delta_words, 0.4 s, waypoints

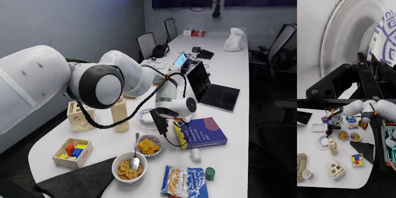R 18 634 776, -45 69 56, -38 -72 58, 13. Camera 677, -2 53 85, 100 4 0

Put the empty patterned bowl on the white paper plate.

R right 9 down 14 away 6 tipaway 2 open 1
